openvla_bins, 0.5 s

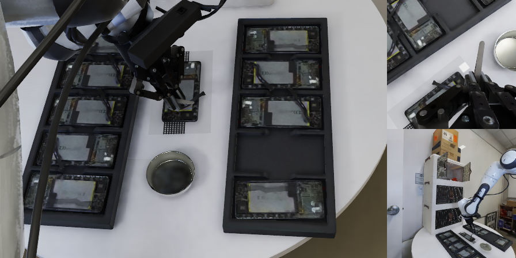R -31 -49 975, 44 69 58, -64 69 -33, 10. Camera 864, -12 -54 -83

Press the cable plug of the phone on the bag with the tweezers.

129 132 136 126 129 128 0
